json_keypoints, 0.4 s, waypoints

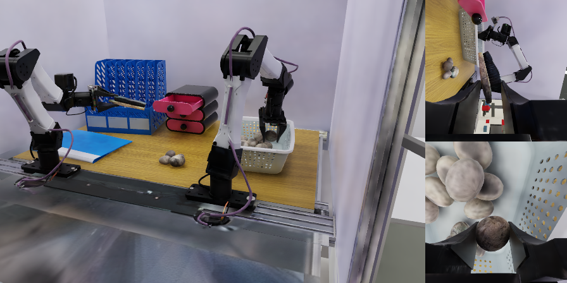R 365 -392 75, 32 10 -94, 24 -97 -2, 46. L 245 189 204, 57 -82 -3, 3 -1 100, 32. Camera -763 -522 493, 89 28 -36, 31 -95 0
{"right": {"points": [326.3, -403.7, 188.3, 356.6, -360.2, 75.7, 372.5, -423.7, 74.5]}, "left": {"points": [176.6, 287.4, 207.1, 245.6, 188.4, 229.9, 244.0, 189.0, 177.8]}}

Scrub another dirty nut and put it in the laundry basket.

{"right": {"points": [327.2, -401.8, 174.1, 363.5, -382.6, 60.8, 368.1, -404.3, 60.8]}, "left": {"points": [176.6, 287.4, 207.1, 245.1, 188.6, 213.8, 244.5, 188.8, 193.8]}}
